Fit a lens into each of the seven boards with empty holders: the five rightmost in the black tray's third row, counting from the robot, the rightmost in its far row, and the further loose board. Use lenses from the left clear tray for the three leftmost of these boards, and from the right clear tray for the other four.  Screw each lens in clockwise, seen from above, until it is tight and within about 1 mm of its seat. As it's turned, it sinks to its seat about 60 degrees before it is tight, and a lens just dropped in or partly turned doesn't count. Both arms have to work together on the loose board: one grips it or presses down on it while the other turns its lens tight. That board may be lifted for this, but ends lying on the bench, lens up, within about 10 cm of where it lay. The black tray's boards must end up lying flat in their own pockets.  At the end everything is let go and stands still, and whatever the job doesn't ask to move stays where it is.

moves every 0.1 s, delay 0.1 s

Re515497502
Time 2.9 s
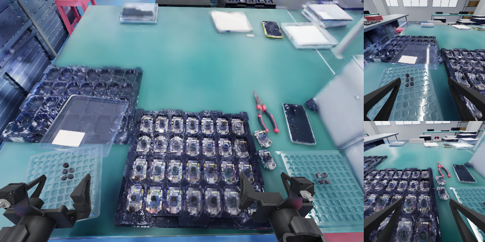C556 R555604279499538592600501500099e567600159 L438603276498535594600499503099e430600155

Re529493505
R499499500500498498500e540490508
Re540488510
R498500500500497498500e537487512
R497497502500497498500e536486515
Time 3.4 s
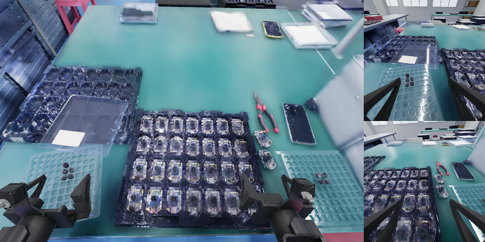C556 R556605278501539592600503498099e579597162 L438603276498535594600499503099e430600155

R498496502e538484519
R499498500e540481520
R501501498e540479520
R500503498e539477523
R502501499e537476526
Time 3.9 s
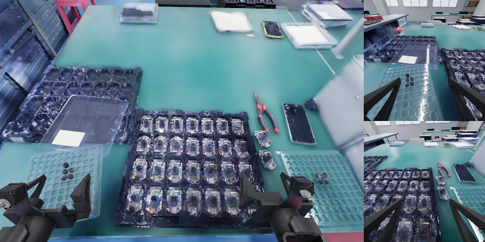C556 R555604279499539592600502500099e592591169 L438603276498535594600499503099e430600155

R502502498e535474527
R503504497e533473528
R503505497e531472530
R504503498e529471532
R505502498e526470533
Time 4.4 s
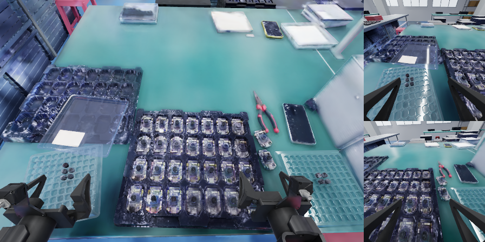C556 R554604279498538592600502501099e604582180 L438603276498535594600499503099e430600155

R505503497e524469533
R505504497e521469534
R505504497e518468535
R506503498e516467536
R507503497e513468534
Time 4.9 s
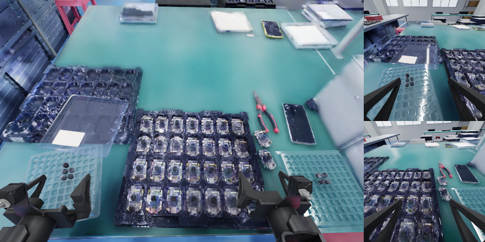C556 R553604279498538592600503501099e611572192 L438603276498535594600499503099e430600155

R507503497
R507503497
R506503498
R505502498
R504500500
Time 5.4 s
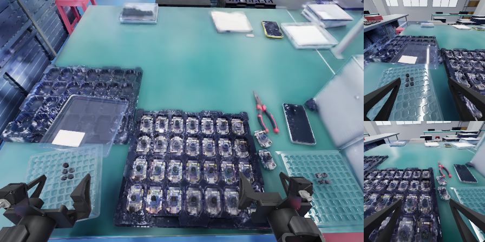C556 R554604279498539592600502501099e614566198 L438603276498535594600499503099e430600155

hold
hold
hold
hold
Le486497502
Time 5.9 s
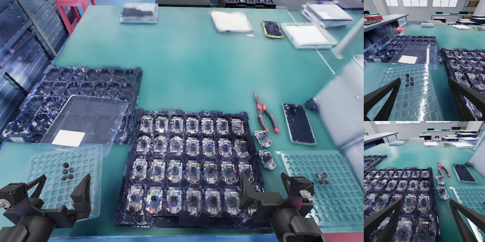C556 R555604279499539592600501500099e614565200 L438603276498535594600499503099e429600155

Le471493506
Le461490509
Le462488510
L503499500e463487514
L502497501e460484517
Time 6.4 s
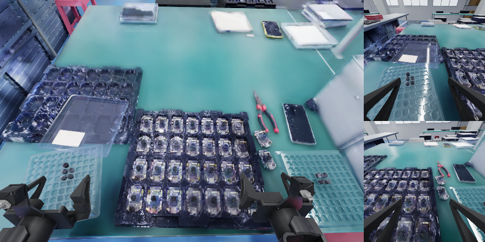C556 R555604279499539592600501500099e614565200 L438603275498536593600499503099e418597157

L498497500e458482519
Le458480521
L499503498e460478522
L499504498e462477525
L498503498e464475526
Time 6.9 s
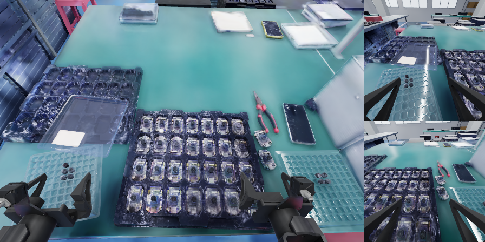C556 R555604279499539592600501500099e614565200 L438602276498534594600499502099e403590164

L498503498e465474528
L496503498e467473529
L496503498e470472530
L495504497e472471532
L496504497e475470533
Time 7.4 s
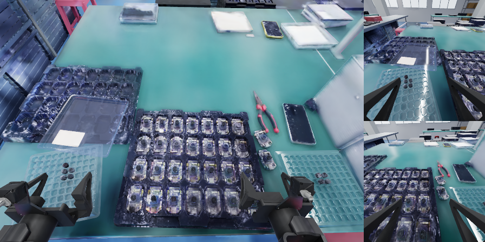C556 R555604279499539592600501500099e614565200 L439602276499534594600498502099e392581175

L495503497e477469534
L495503498e480468535
L495503498e482467536
L493503498e485466536
L492503497499499502500e488472529
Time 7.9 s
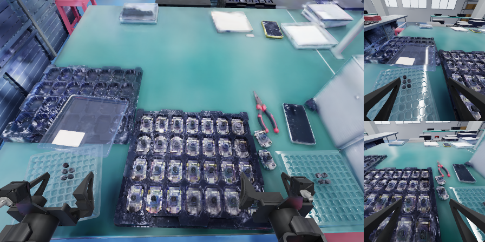C556 R555604279499539592600501500099e614565200 L439602276500534594600497502099e384571187

L493503497
L494504497498498501500
L495504498
L495500500
L496500500
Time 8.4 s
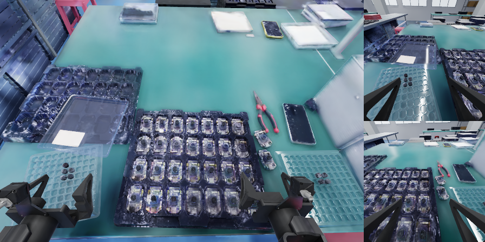C556 R555604279499539592600501500099e614565200 L438602276499535594600498502099e382566193

L499501499
hold
hold
hold
hold
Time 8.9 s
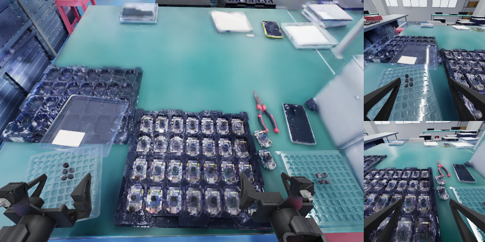C556 R555604279499539592600501500099e614564200 L438602276498535594600499502099e381564194

hold
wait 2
R503500505497499500460 L510498500502503499500
R506501510494499499460 L520495500504505498500
R511498517492498498460 L532493500506508497500
R512500520490498498469 L540492500507511497500
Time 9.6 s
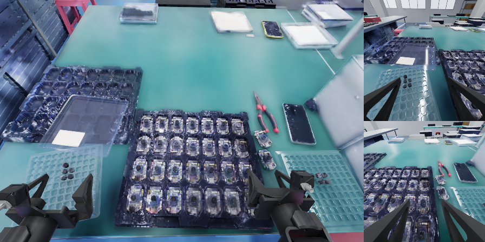C556 R555604281497544590600502502057e615562202 L441601276502532595600498499099e382565194

R516501519491499497485 L540494500506510496500
R516502519491499497500 L537494501506509497500
R515504519489499497500 L537494501507509497500
R516502522489499497500 L540494501507510496500
R513500516494500498500 L525500502504506498500
